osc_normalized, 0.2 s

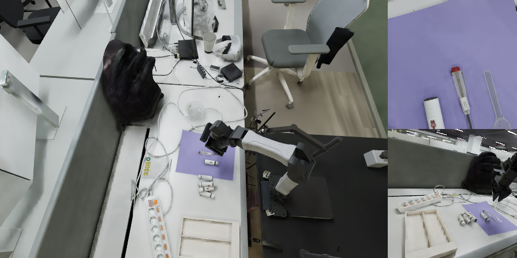R 314 -187 151, 42 -14 -90, -33 -94 -1, 33. Camera 415 208 1155, 2 -45 -89, -100 -6 0

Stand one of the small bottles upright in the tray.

[-0.088, 0.349, -0.025, 0.027, 0.105, 0.181, 0.10]
